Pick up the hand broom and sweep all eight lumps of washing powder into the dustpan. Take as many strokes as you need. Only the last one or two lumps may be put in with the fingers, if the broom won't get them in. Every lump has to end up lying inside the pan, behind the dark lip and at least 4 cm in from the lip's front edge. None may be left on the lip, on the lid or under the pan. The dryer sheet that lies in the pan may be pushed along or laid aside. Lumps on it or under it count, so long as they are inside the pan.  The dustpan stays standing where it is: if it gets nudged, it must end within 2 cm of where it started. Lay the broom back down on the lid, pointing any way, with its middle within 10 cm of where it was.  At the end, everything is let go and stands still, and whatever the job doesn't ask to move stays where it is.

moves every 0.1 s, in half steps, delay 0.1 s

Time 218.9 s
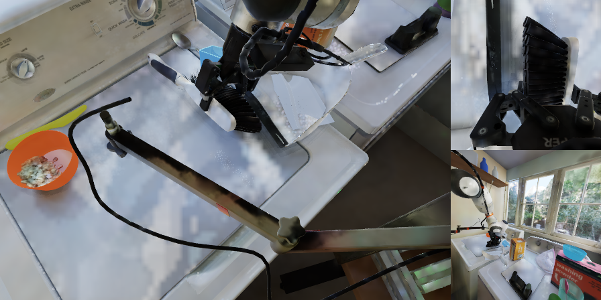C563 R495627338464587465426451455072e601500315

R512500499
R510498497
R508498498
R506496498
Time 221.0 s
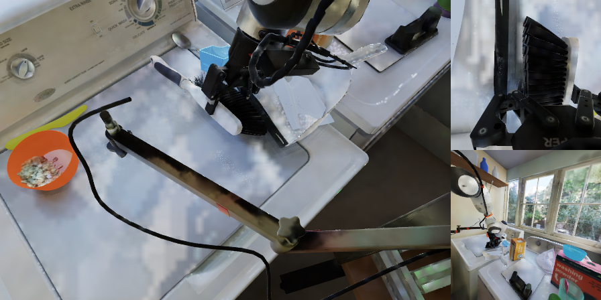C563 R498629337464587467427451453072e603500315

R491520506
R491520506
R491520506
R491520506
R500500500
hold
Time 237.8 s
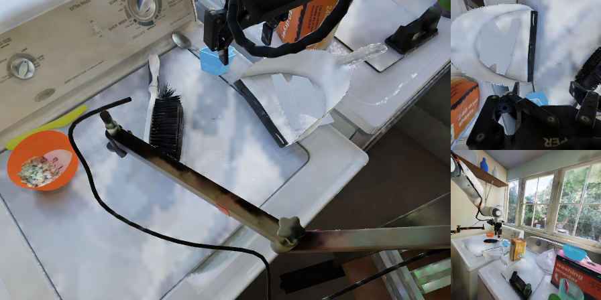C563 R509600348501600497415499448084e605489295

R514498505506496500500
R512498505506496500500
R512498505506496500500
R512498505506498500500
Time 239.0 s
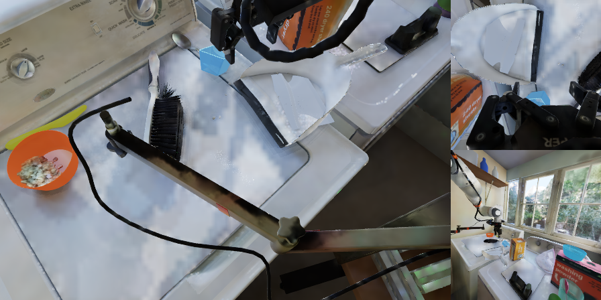C563 R511599349500600500416500446084e608487294

hold
hold
R502506499500514500500
R505514497500530500500
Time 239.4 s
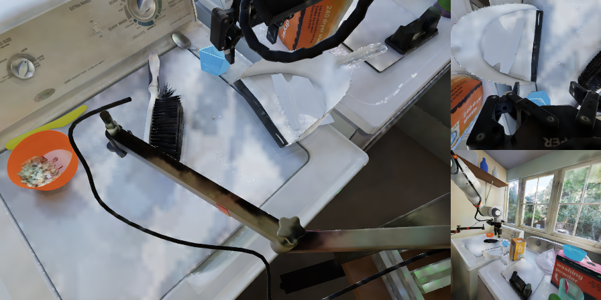C563 R511599349500600500415500447084e608487294

R509520494500542500500
R512524493500548500500
R514524492500550500500
R516524491500550500500
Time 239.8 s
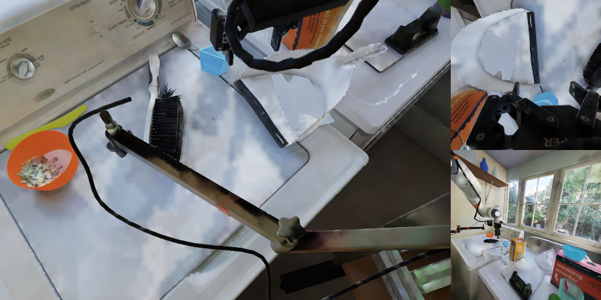C563 R512602348500600500406500466084e608487294

R516522491500550500500
R516520490500552500500
R515520488500552500500
R515518488500552500500
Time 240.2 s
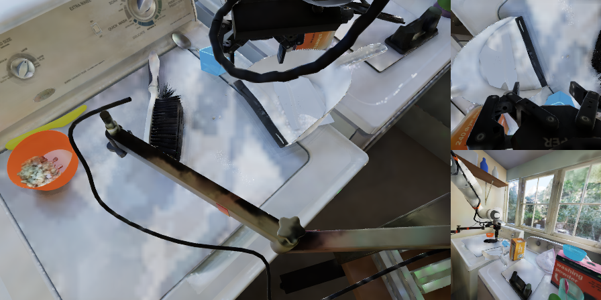C563 R514606347501600500400501492084e608487294

R515518488500552500500
R517518487498552501500
R517518487499552502500
R517518487499552502500
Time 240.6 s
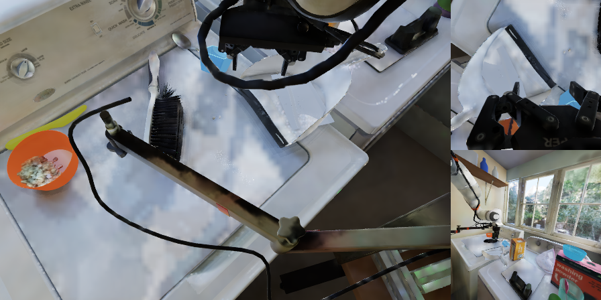C563 R516609346501600500402501519084e607487294

R517516485499552502500
R516516483498552501500
R516516483498552501500
R514516484499554502500
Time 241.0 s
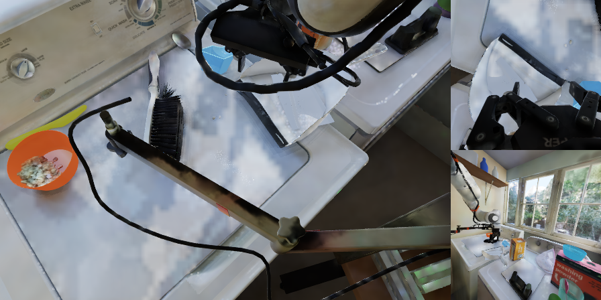C563 R518613345501600501410501544084e607487293

R515516486499554502500
R515516486499554502500
R515516486497552503500
R514516484497552503500
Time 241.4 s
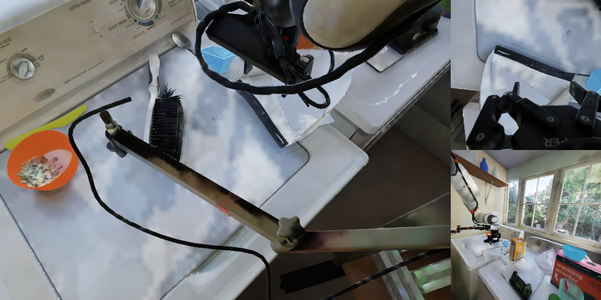C563 R520616344501600501425500566084e607487293

R512518484497554503500
R510518485497554503500
R508526485496540501500
R505530488496526501500
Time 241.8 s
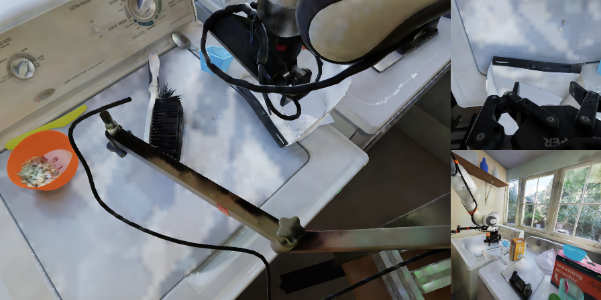C563 R523619343501600502444499583084e607487293

R501534489496514501500
R498534492497508503500
R495534495497506503500
R495532497496504501500
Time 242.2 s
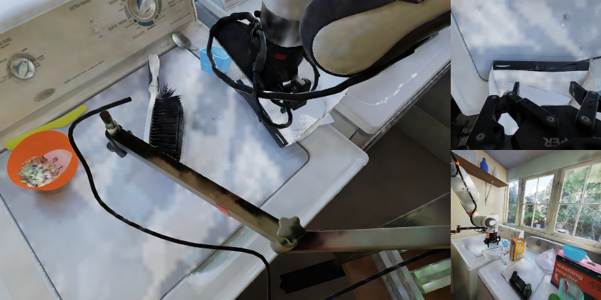C563 R524623342501600502450499587084e606488293

R493530498496504501500
R491528498
R491528498
R493522498
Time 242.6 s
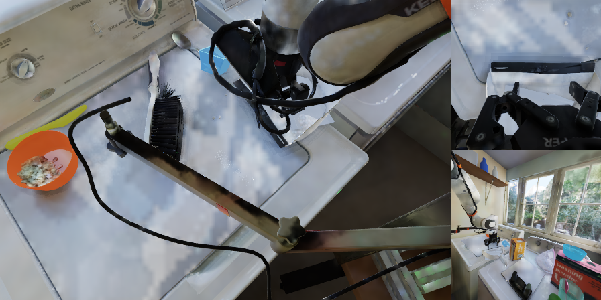C563 R524626342501600502450499587084e605489294

R493516498
R493510498
R493508498
R493508498
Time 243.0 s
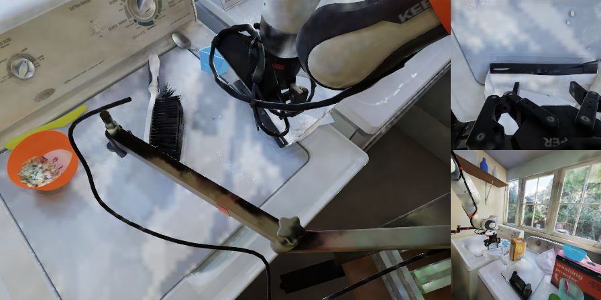C563 R524627342501600501451499587084e604489294

R494508500
R494506502
R495504503
R495500503
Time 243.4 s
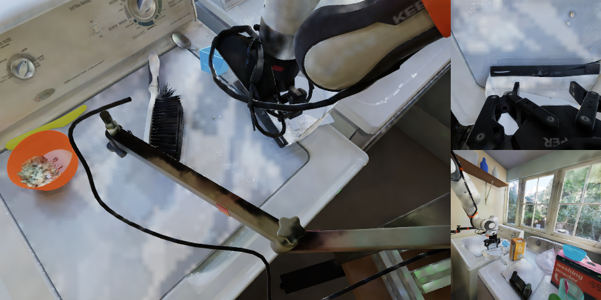C563 R524628341500600500453500588084e603489294

R495498503
R497498503
hold
hold
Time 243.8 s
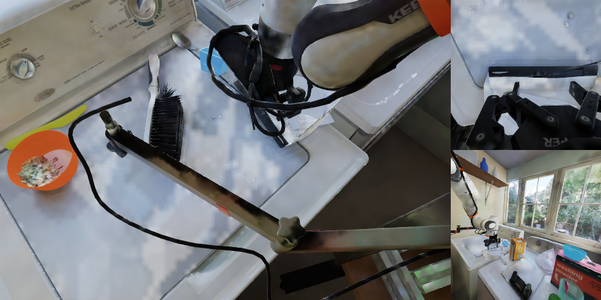C563 R523628342500600500452500588084e602490294

R502504499
R501508498
R501510498
R500512500
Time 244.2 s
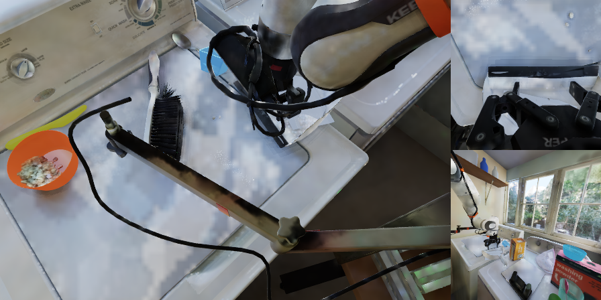C563 R523629342500600500452500588084e602490294

R500514500
R498514501
R498514501
R498514501
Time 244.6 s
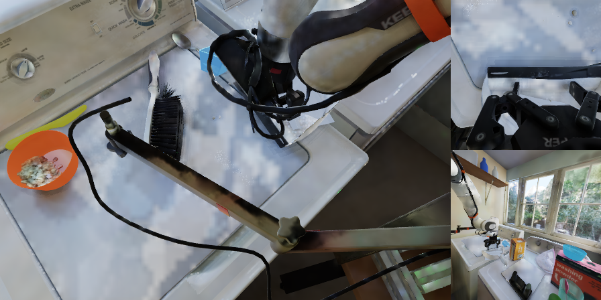C563 R523631342501600500452501588084e601491295

R496514501
R496514499
R496514499
R498514499
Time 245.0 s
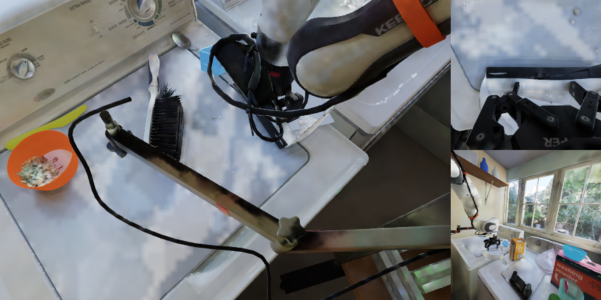C563 R523633342501600500452501588084e600492295

R498514499
R498514499
R498516499
R499520498
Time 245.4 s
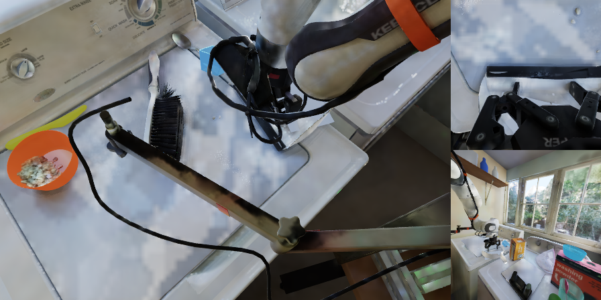C563 R523634342501600500452500588084e599492296

R500500500
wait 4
R502502499
R502504499
R502506499
R502508499
R502510493500498500500
R503512489500496500500
R506512482500494500500
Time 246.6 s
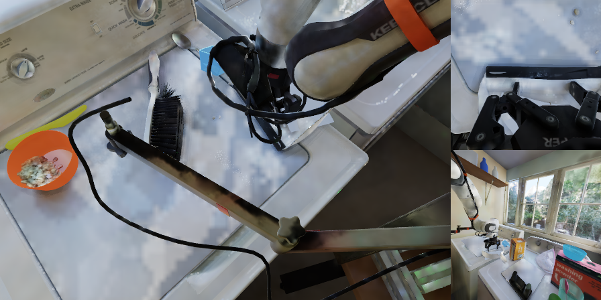C563 R523634342500600500451500587084e599492296

R506514478500492500500
R505514472500490500500
R506514467500490500500
R505514465500488500500
